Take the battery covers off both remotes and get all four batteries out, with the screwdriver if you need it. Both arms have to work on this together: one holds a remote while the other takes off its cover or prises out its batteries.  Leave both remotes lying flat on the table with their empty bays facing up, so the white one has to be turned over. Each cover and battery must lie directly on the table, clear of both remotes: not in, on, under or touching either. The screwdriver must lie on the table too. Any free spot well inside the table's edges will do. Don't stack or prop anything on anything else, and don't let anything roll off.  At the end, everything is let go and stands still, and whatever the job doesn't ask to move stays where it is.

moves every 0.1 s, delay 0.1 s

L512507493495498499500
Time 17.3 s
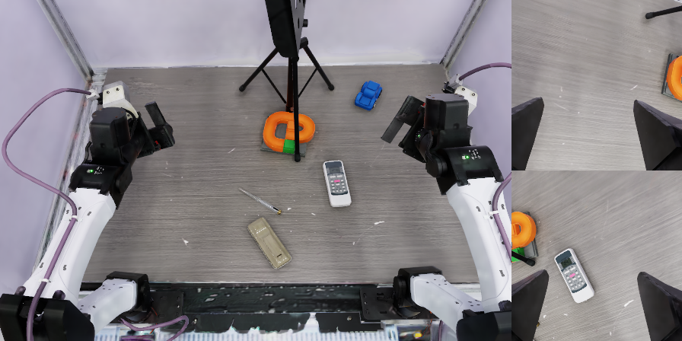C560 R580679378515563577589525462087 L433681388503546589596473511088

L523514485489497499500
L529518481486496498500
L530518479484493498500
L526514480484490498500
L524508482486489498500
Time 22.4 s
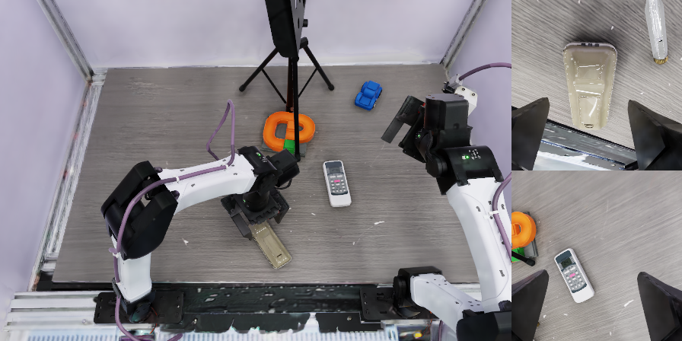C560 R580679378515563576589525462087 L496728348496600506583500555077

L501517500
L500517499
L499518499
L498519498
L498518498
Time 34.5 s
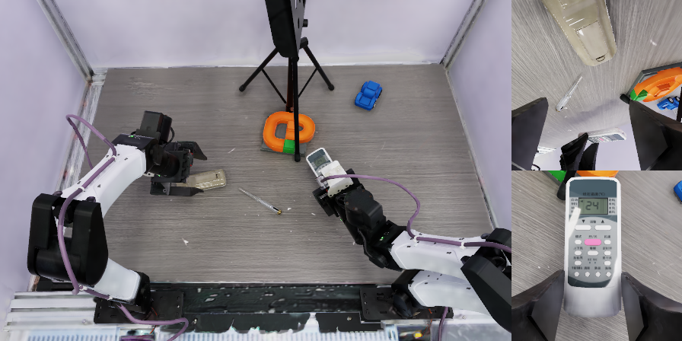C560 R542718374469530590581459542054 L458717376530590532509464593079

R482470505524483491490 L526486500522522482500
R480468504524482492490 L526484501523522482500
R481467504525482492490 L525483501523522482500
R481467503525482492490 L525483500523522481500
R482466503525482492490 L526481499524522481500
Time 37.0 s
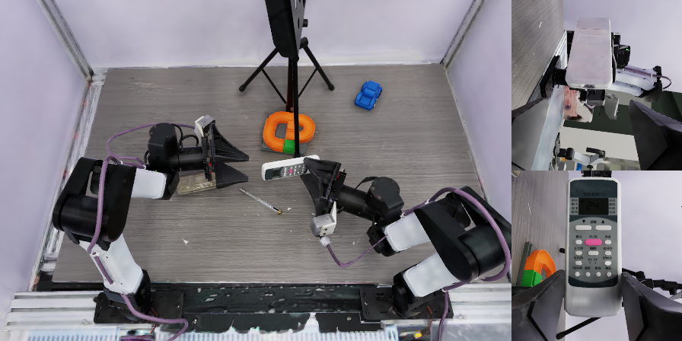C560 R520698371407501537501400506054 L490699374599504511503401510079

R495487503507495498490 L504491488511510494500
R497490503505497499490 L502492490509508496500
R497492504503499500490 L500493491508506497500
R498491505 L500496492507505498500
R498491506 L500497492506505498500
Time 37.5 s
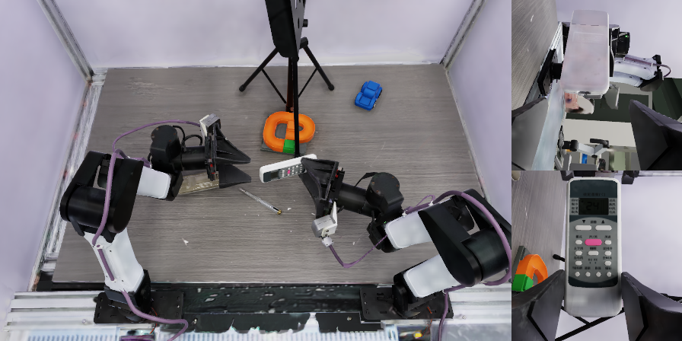C560 R519697370406502534498400501054 L491697373600500507500400505079

R499491505 L500498493506504498500
R499493503 L501499495504503499500
R500496501 L501500497503502499500
hold
hold
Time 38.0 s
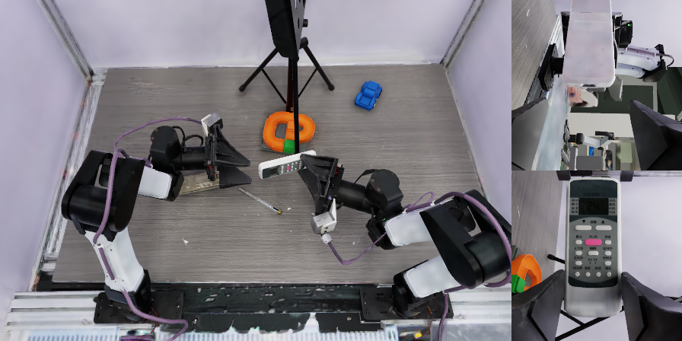C560 R519695371406501534499400500054 L491696371600498502498400500079

hold
hold
hold
L512500504
L522500507
L523500508499500500500
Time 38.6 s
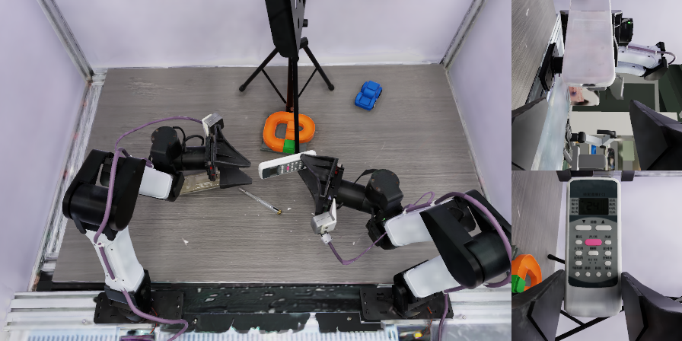C560 R519695371406501534499400500054 L494697370600498500498400499079

L523499512
L519499514498497500500
L518499514498497500500
L517500512498497500500
L512500510497497500500
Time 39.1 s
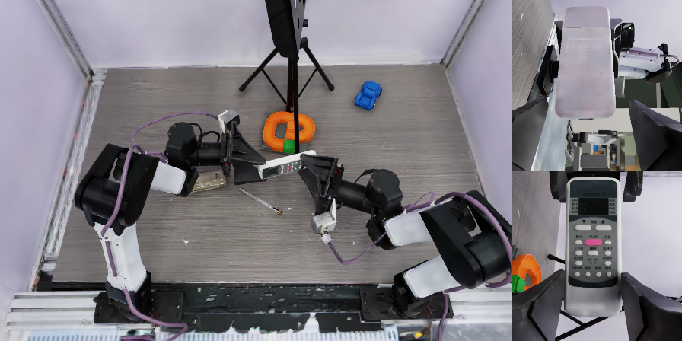C560 R519695371406501534499400500054 L502696372600497498497400498079

L510500509497497500490
L509500509498497500490
L510499508499497500493
L511498508
L511498508
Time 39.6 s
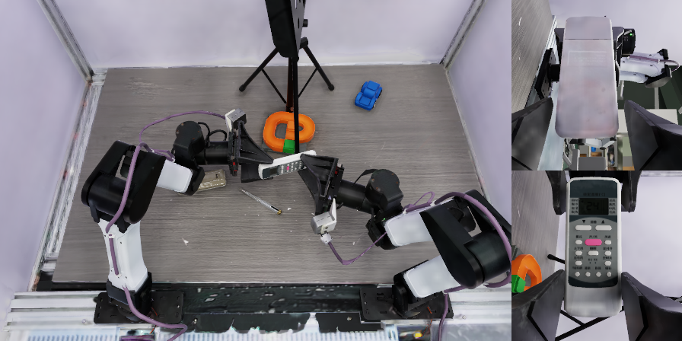C560 R519695371406501534499400500054 L505696373600497498497400499070

L509499508
L506501508498497501500
L503502507498497501500
L502501507498497501500
L502501507498497501500
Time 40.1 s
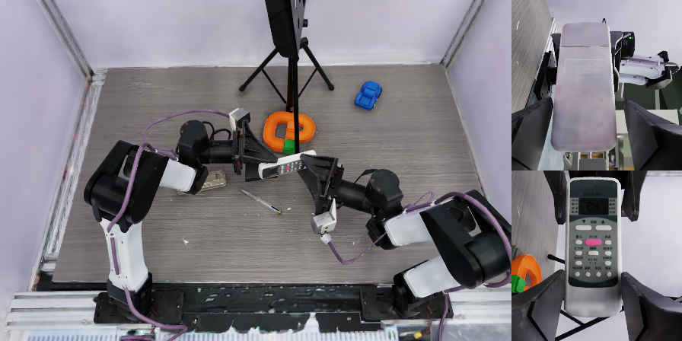C560 R519695371406501534499400500054 L507696374600497498497400498070

L502501506498498501500
L501501505
L501501503499499500465
L500501502500499500465
L500500501500499500475
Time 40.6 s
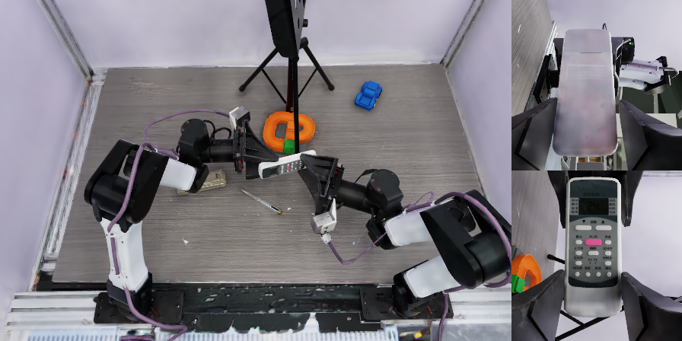C560 R519694371406500534499400499054 L507696375600497500497400500054

L500499500501500500481
L500499500501500500481
L500499500501500500481
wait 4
R500501500500499500526
R500501500500499500526
R500501500500500500523
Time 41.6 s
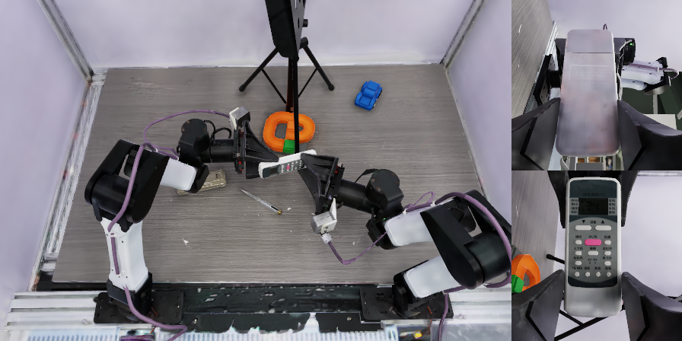C560 R519694371406500534499400499077 L507697376600498500498400501054

R500502500 L500498499
R500502499 L499497499
R500503499 L499497499
R499503499 L500497499
R513502505 L500497499
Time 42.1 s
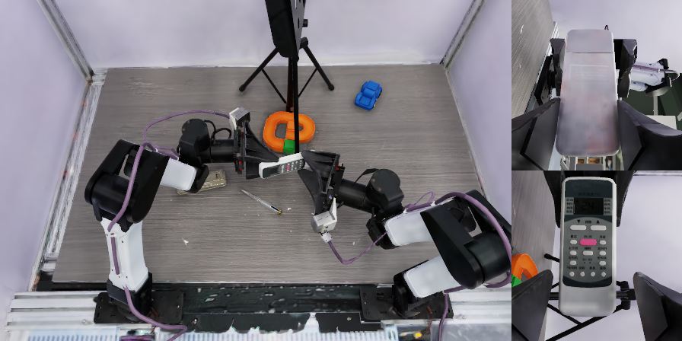C560 R519693371406500534500400498079 L507697376600498501498400501054

R528500510 L500497499
R532499511 L500497500
R533498509499497499500 L500497500
R530496506498494499500 L500497500
R527497505498494499500 L500497500
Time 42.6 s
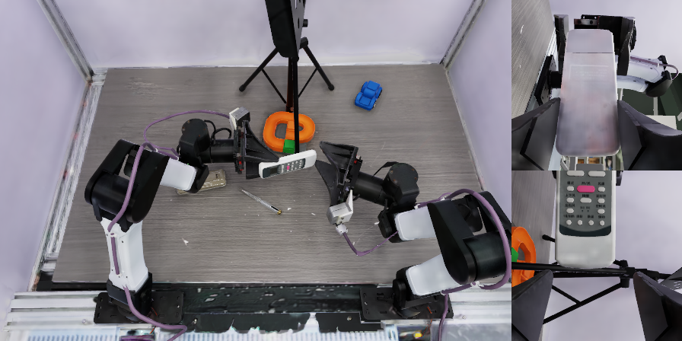C560 R532693378407499538500400498079 L507697376600498501498400501054

R517501499492500500500 L500498500
R503505490486505500500 L500498500
R498509487480511501493 L501504495507499502490
R499515488476516501493 L503509490514499504490
R504528492470521502492 L504514485520498507490
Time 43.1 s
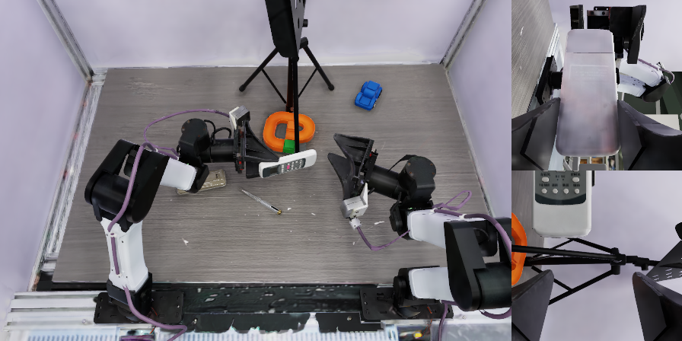C560 R536685376410499543501400499073 L508697375600498500498400494054

R507538496466523501500 L504519480522497509490
R510540497465525501494 L502526479522496511490
R511540498465526500495 L501532480522496512490
R512540498466526500493 L501535481522496513490
R513537498467526500500 L501536481522495513490
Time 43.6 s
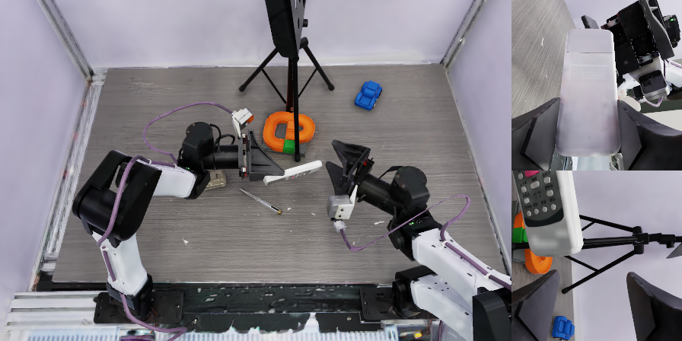C560 R535690374421512560506404527064 L510698370600505504506407463054

R514529499470527500494 L500535480522495513490
R515523498472527500500 L500534481522495512490
R515520497473527500493 L499533482523495512490
R516520496474527499500 L498532483523495513490
R516519494475527499494 L498532482524495513490
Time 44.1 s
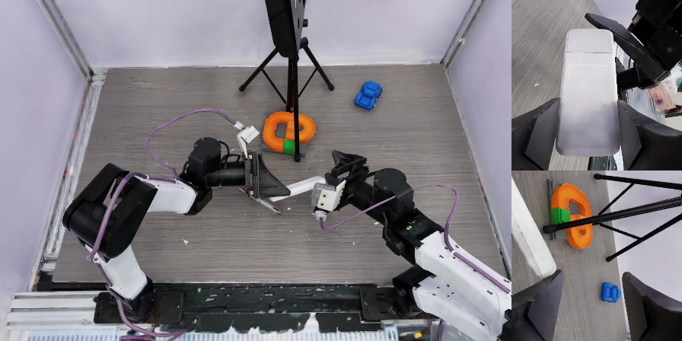C560 R536696373438531572517416551055 L513705363599514510517423438054

R515519493475527499500 L498530483524495513490
R515520492475527499494 L497531484524495512490
R516519492476527499495 L497531485524495512490
R516517491476526499493 L496530486525495512490
R515516489477526499500 L497525487527495511490
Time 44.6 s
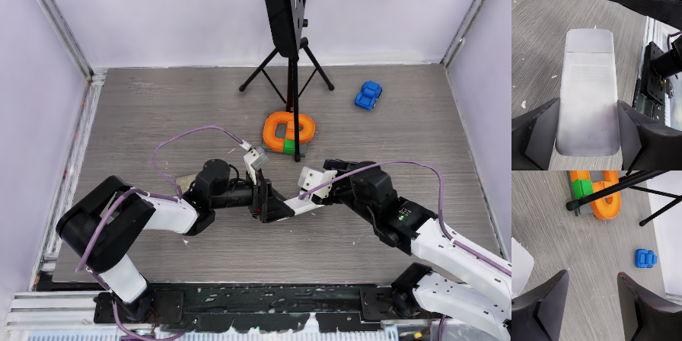C560 R538700371457551574532432566047 L515713355596523517527446421054

R514515488477525499494 L497521488529495510490
R513515486478525499500 L497519489529494509490
R514515486478525499494 L496519490529494509490
R514514485478524499500 L496519491529494508490
R513514484478524498493 L495526494527494508490
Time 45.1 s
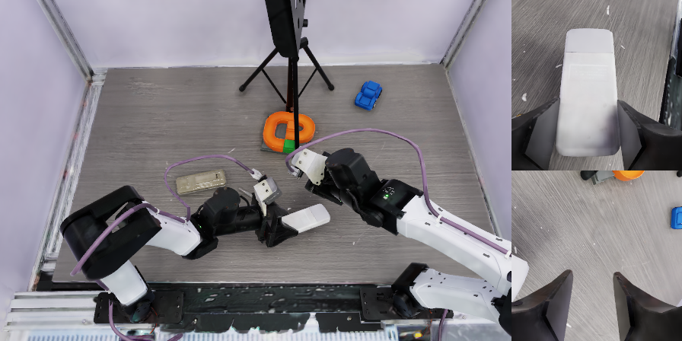C560 R540704370475570567550450570038 L517718347593526527533477408054

R513513483478523498495 L494536496525494508490
R513513482478524498493 L492541500517494507490
R513513481478523498500 L491536503512495504490
R512513480478523498493 L492517506508496500490
R511513480478523497495 L493503505506497497490
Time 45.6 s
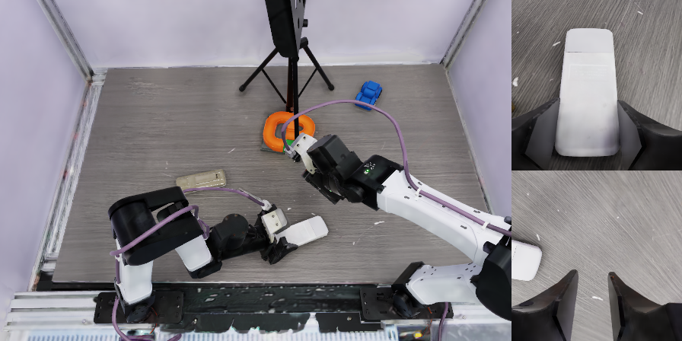C560 R540707367489584553567467566029 L518731345590528534536497407054

R509515479477523498492 L492501501503498499490
R507515478477523498495 L491504499
R502520475477522498489 L490508498
R497523473478521498492 L490510498
R490526473484515498490 L491509498
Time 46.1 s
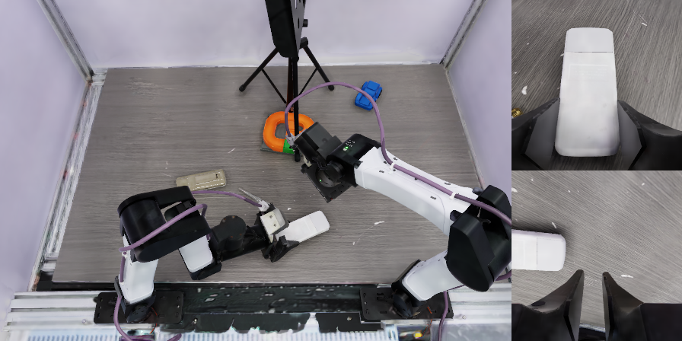C560 R539714363500595532583482553014 L517730346590524536537499407054

R488525475490509498495 L494507499
R486520478494505498500 L497502500
R491514483497503498500
R495516486497503497500
R498516487497502497500
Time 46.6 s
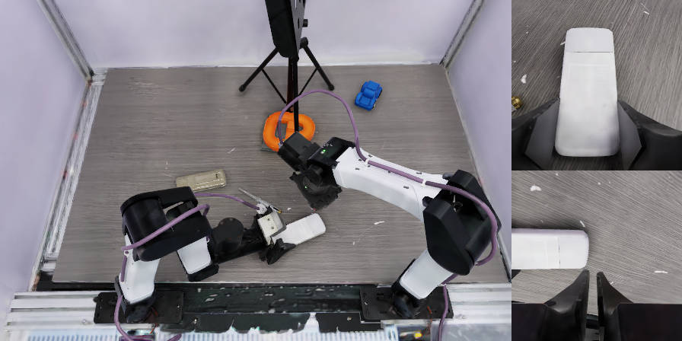C560 R533720358502597526587486548008 L516731345590526536537499407054

R499517487497501497500
R500516487497501496500
R501515487497501496500
R500513488498501496500
R501513488498500496500
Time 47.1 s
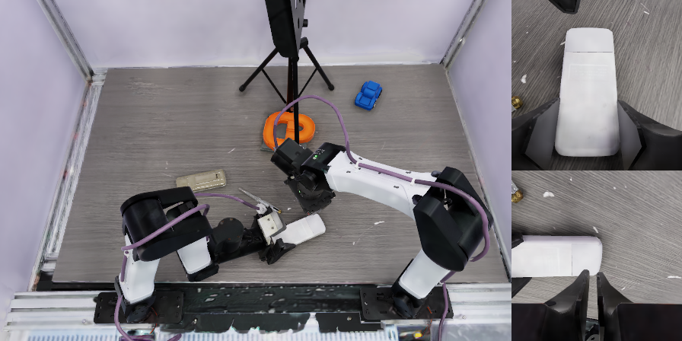C560 R530723357501597525587487547008 L516731345590526536537499407054

R502513488498500496500
R505512489497500495500
R507510490497500495500
R509508490498500495500
R509506490498500495500
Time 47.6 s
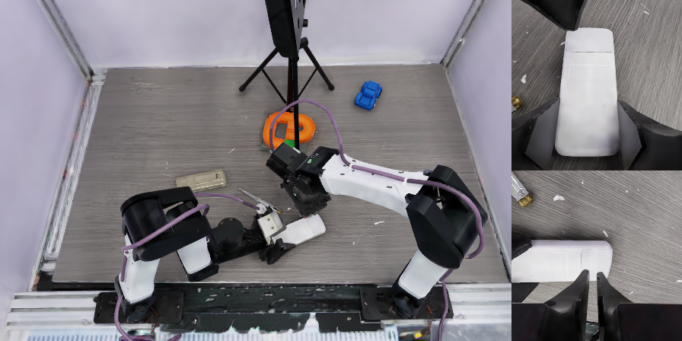C560 R528725356501597525587487547008 L516731345590526536537499407054

R509506490498500495500
R510506490498500495500
R510505491498500495500
R508503494499500496500
R506500497499500497500
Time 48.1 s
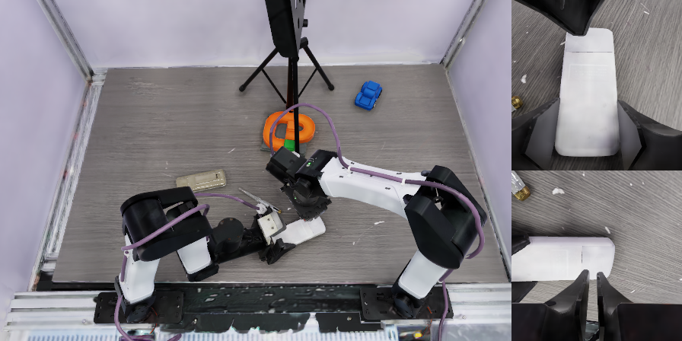C560 R529727354503597523587486548008 L516731345590526536537499407054

R505500499
R504500499
R502500500
hold
hold
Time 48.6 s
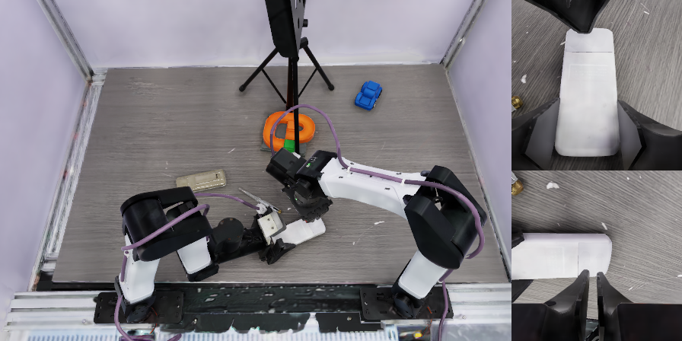C560 R530727354504597523587485548008 L516731345590526536537499407054

hold
R500506499
R500513497
R501517496
R498518498501499501500
R494515502502499502500
R492512504503499503500
R492508505503499503500
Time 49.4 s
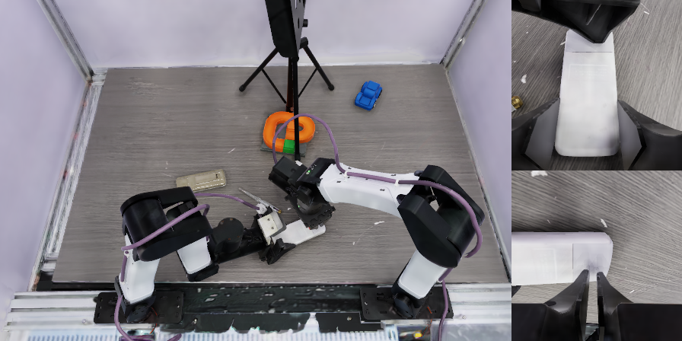C560 R533733351507597521586483548008 L516731345590526536537499407054

R492505505503499503500
R492504505502500503500
R492504505502500503500
R495504506502499503500
R498504507502499503500
R503504509502499503500
R507504510502499503500
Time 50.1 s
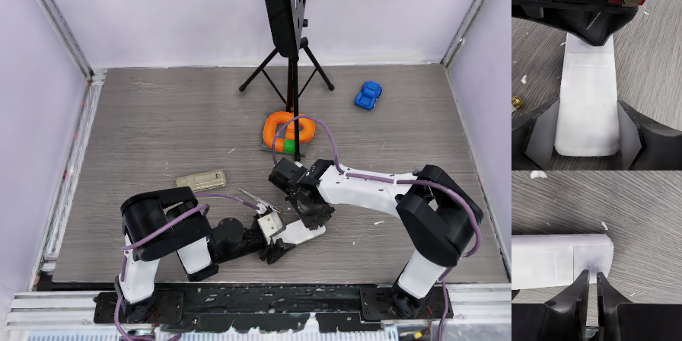C560 R533733351507597522586483549008 L516731345590526536537499407054

R510504512502500503500
R514504513502500502500
R518504514
R521503515
R524504515503499498500
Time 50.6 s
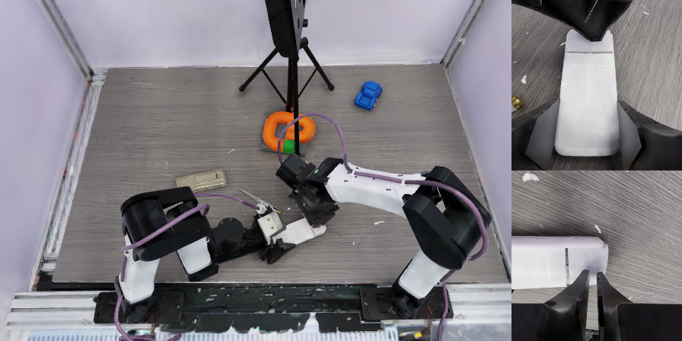C560 R535733353502598521587487548008 L516731345590526536537499407054

R524503514502499498500
R523503513502499498500
R523503511502499498500
R512499509
R504496508503497501500
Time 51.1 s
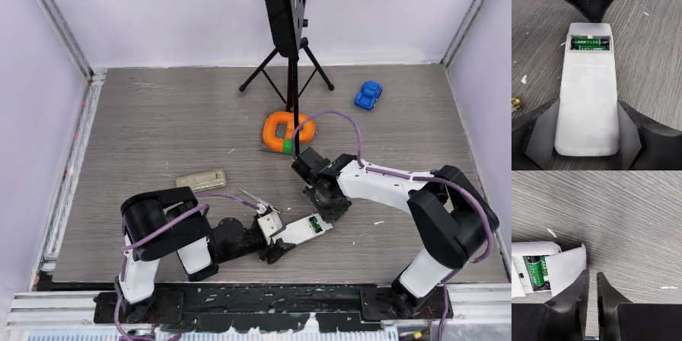C560 R544736356507598521587484547008 L516731345590526536537499407054

R499494507503498502500
R498494506503498502500
R499482506503499502500
R500470506503499502500
R500459506502500502500
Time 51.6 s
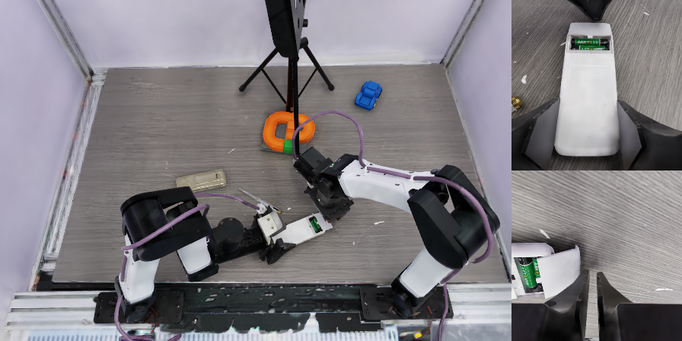C560 R544735357506597522586484549008 L516731345590526536537499407054

R500452507502500502500
R500463504
R503477499
R504488497
R503491499
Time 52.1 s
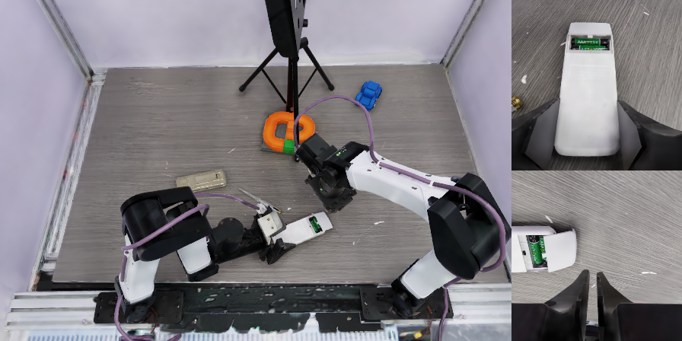C560 R544725358505597523586484548008 L516731345590526536537499407054

R500491501
R499491502
R499491503
R498492503
R499495502
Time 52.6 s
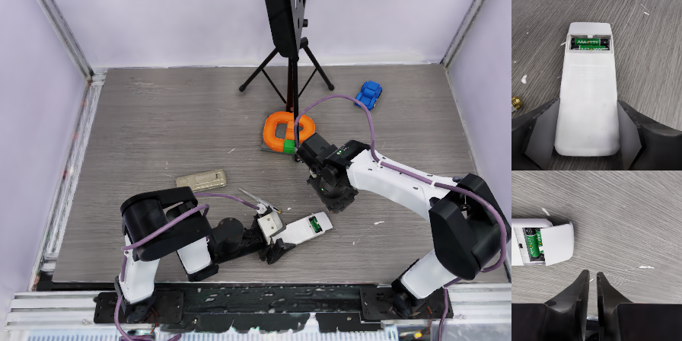C560 R545723358505597523586484548008 L516731345590526536537499407054

R499498500
hold
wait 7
L497492498
L494483497
R491501502505497506505 L484477497501504502490
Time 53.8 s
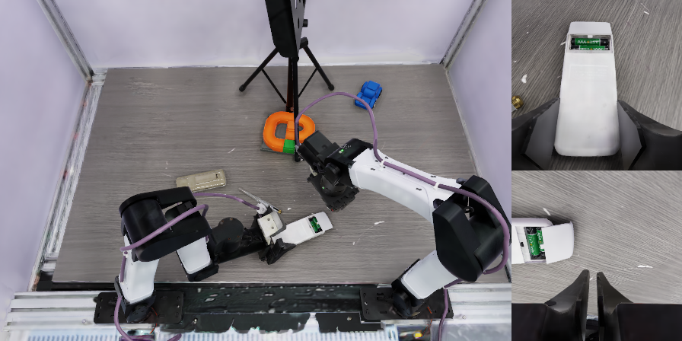C560 R545722358505597523586484549008 L514731345589528536537499407054

R482500504509494511505 L478473499503508501490
R474500506514491516508 L469477503505515503490
R470501507516489518505 L464487503506521505490
R465502508516488518508 L462495498506527508490
R463502510517487519505 L462499492505532509490
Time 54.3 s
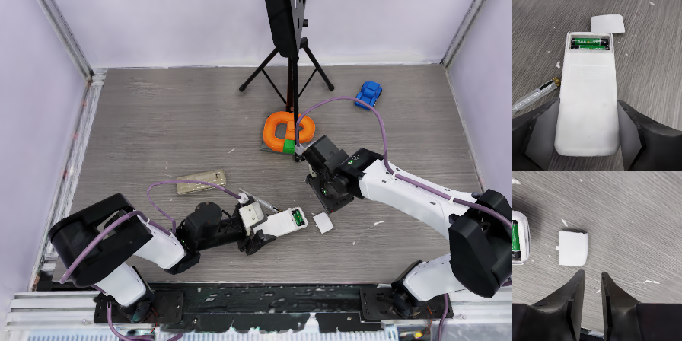C560 R539721359488593535584491553018 L501723349590532530529506405054

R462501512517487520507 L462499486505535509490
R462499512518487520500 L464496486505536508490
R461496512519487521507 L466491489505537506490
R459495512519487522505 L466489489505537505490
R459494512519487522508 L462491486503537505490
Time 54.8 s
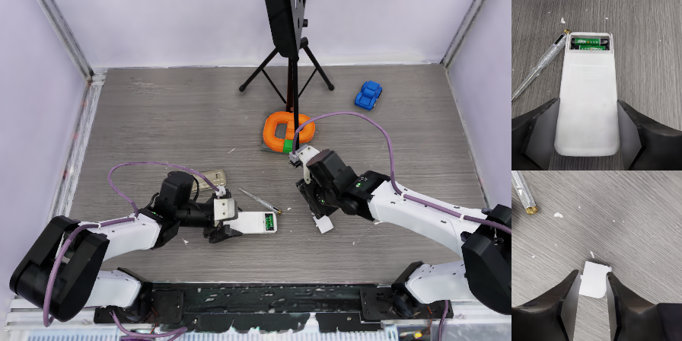C560 R529723361465581547578497563029 L484723352589546505498515401054

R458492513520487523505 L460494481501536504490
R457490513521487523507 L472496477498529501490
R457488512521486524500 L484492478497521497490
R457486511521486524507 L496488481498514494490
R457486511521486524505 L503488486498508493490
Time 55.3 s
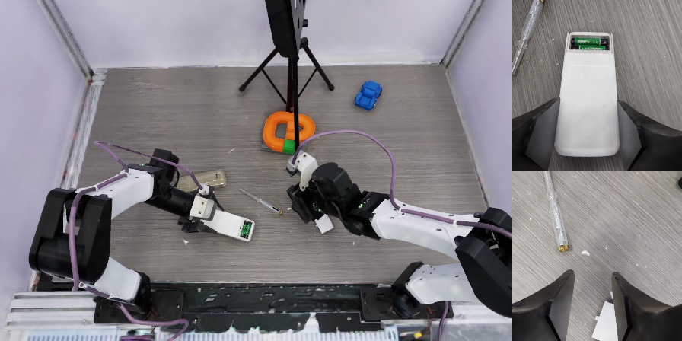C560 R518723364442561554569501572038 L473724348582554481468516407054

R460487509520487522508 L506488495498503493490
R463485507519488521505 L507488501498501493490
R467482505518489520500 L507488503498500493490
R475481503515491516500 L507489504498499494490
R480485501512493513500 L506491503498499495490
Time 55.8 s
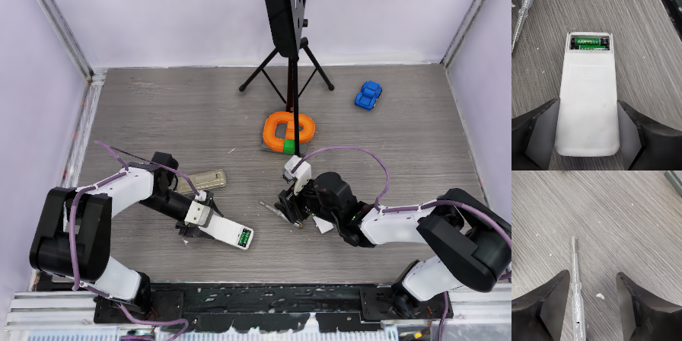C560 R509724367427541555561502580046 L473723347582552478465516408054

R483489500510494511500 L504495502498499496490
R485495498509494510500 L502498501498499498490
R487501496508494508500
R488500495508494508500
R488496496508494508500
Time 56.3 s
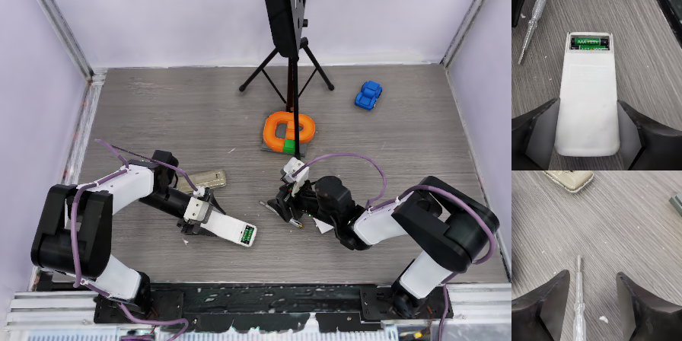C560 R505725369422532554557501582046 L474721347585548477466516407054

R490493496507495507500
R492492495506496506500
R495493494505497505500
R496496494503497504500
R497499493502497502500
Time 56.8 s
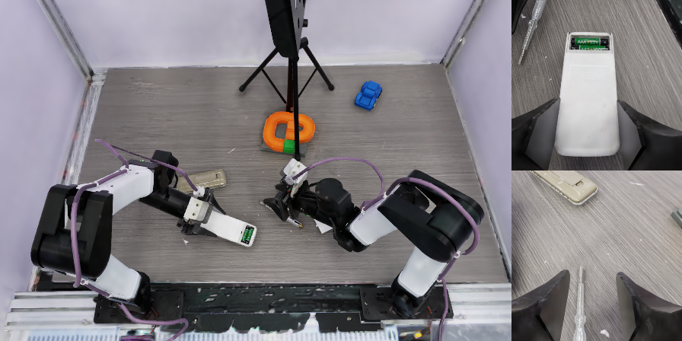C560 R503723369420525554556500583046 L474721347585548477466516407054

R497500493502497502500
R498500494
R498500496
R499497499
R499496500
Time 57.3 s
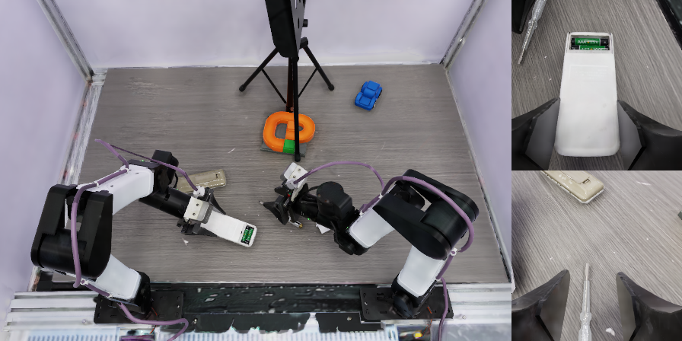C560 R502723367418524552554499584046 L474721347585548477466516407054

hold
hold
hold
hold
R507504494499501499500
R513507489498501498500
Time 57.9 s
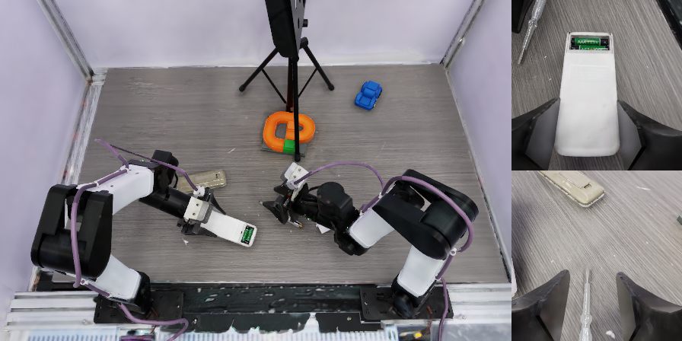C560 R502723367418523552553499584046 L474721347585548477466516407054

R516508486
R511500493
R507495496502501501493
R506493498502501502493
R507494497502501502495
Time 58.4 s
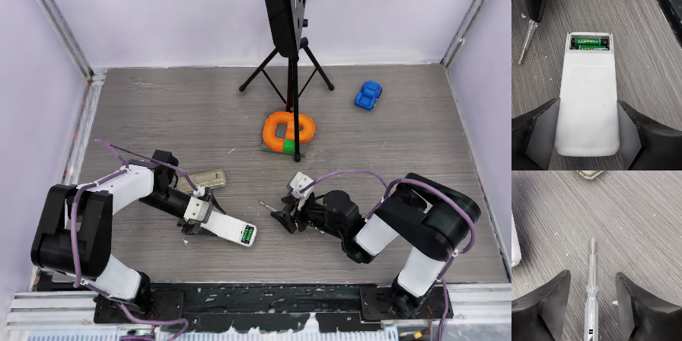C560 R508728362419528551553500585040 L474721347585548477466516407054

R507495497
R506495498
R506495498502501501500
R506495499
R504495500
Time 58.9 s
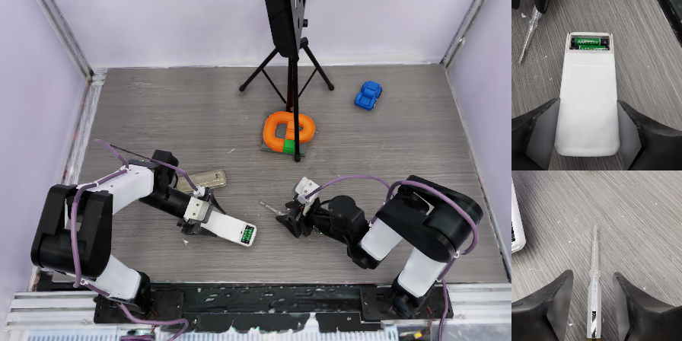C560 R510729359419529551553500585039 L474721347584549478466516407054

R503495501
R501494503
R500494503
R500494504
R500494504
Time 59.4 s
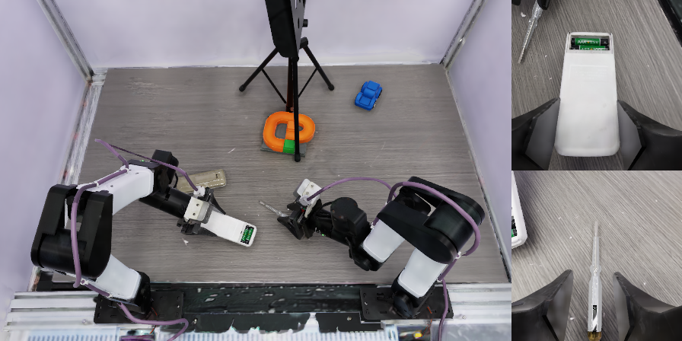C560 R511729359419528551553500585039 L474721347584549478466516407054

R500495504
R500495503
R500497502
R500498502
hold
hold
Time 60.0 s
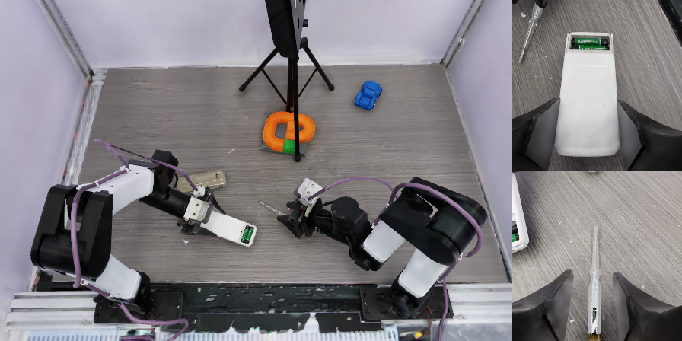C560 R511728359419527551553499585039 L474721347584549478466516407054

hold
R500503501500501500488
R500506501500501500488
R499509501500500500491
R500514501
R500515501
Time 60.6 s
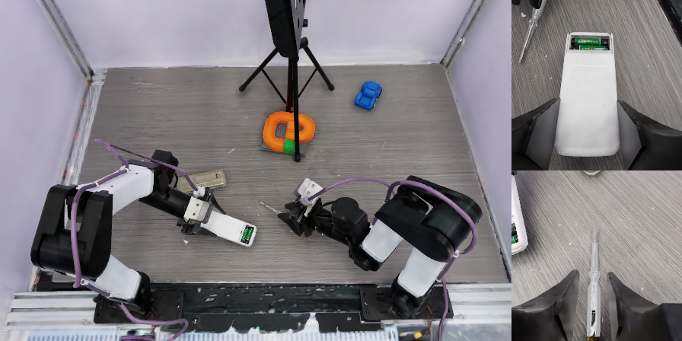C560 R510729359419526552553499585028 L474721347584549478466516407054

R500512501
R499511502500501500500
R500508502
R500507502
R500506502
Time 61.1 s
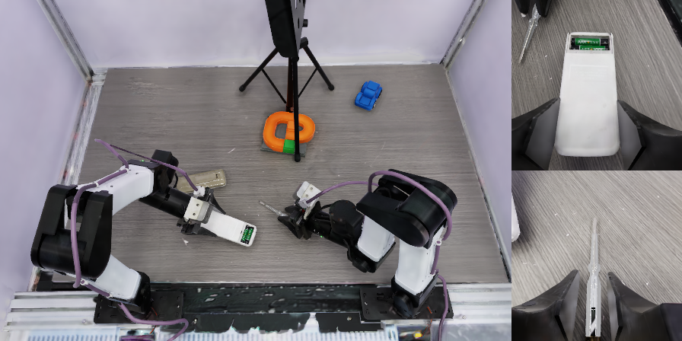C560 R510732360419527552554499584028 L474721347584549478466516407054

R500508501499501499500
R500511500
R500511500
R500512501498500498500
R499512501
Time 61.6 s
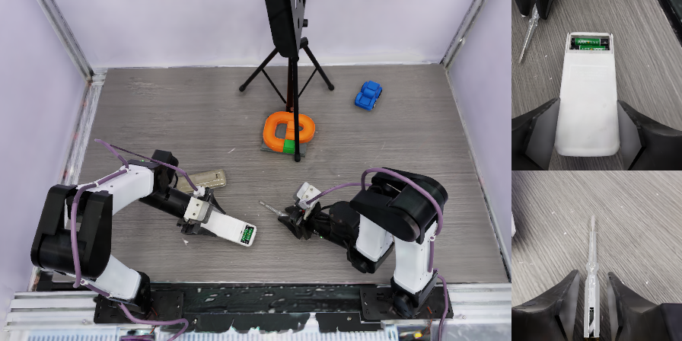C560 R511734360419527552554499584028 L474721347584549478466516407054

R499511501
R499513501498500498500
R499514500497500497500
R500500500500500500500
R500500500
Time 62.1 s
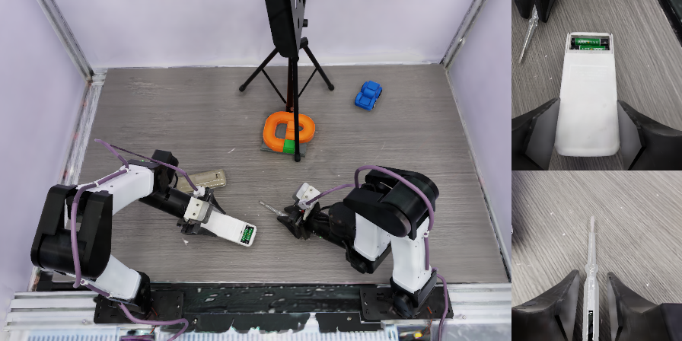C560 R510734360419526553554499584028 L474721347584549478466516407054

hold
hold
R500501500500500500472
R500501500500500500472
R500501500500500500484
R500500500500500500488
